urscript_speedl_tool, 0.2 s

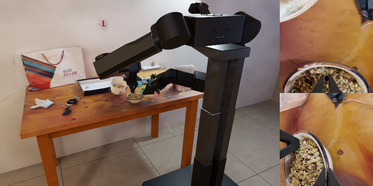R 25 549 1252, -70 67 26, 71 65 26, 3. L -50 541 1268, -2 100 5, 90 0 44, 4. Camera 598, 0 40 92, 100 0 0

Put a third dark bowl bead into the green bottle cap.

speedl(in_tool([0.000, 0.000, 0.000, 0.00, 0.00, 0.00]), a=5) # right
rq_move(255) # right
speedl(in_tool([0.065, 0.069, -0.031, -0.01, 0.01, 0.33]), a=5) # left
rq_move(252) # left
